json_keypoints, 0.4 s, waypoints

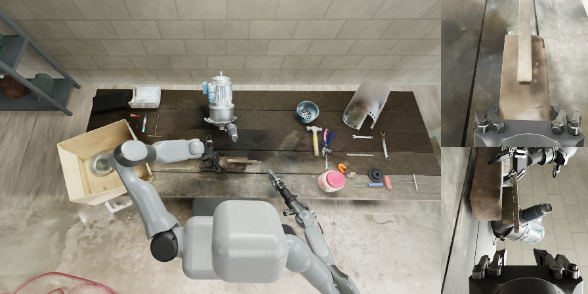R 339 -246 119, 82 57 2, -1 -1 100, 46. L 407 4 54, -2 -57 -82, -100 3 1, 76. Camera 66 13 1278, 34 2 -94, 1 -100 -1
{"right": {"points": [240.6, -314.5, 117.3, 339.6, -245.8, 86.2, 339.0, -246.8, 152.0]}, "left": {"points": [409.5, 73.0, 152.7, 358.8, 5.8, 54.7, 454.6, 2.8, 54.1]}}

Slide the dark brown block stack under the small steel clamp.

{"right": {"points": [240.6, -314.4, 117.3, 339.6, -245.7, 86.3, 339.0, -246.6, 152.1]}, "left": {"points": [456.6, 99.2, 152.7, 430.7, 24.8, 54.2, 507.4, 38.6, 54.4]}}
